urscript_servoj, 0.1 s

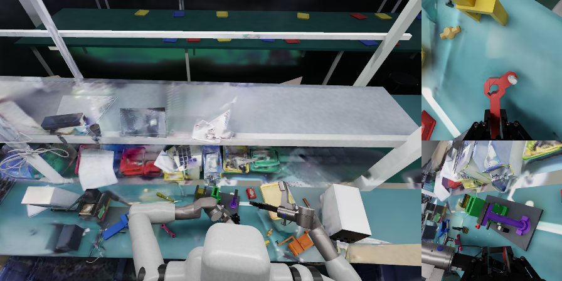R joints -24 58 12 -122 103 49 0, 354 -167 180, 42 78 -47, 26 -60 -75, 26. L joints -63 28 94 -108 5 21 -48, 286 -90 53, -1 -51 -86, -61 68 -40, 14. Camera -52 57 1192, 63 0 -77, 2 -100 1
servoj([-0.4172, 1.0079, 0.2088, -2.1327, 1.7951, 0.8551, 0.0056]) # right
rq_move(162) # right
servoj([-1.1080, 0.4972, 1.6486, -1.8882, 0.0856, 0.3669, -0.8367]) # left
rq_move(205) # left

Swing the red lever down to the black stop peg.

servoj([-0.1883, 0.9829, -0.0486, -2.1641, 2.1323, 0.7970, -0.2886]) # right
rq_move(146) # right
servoj([-1.0351, 0.7201, 1.6838, -1.9714, 0.2330, 0.1265, -0.5850]) # left
rq_move(255) # left
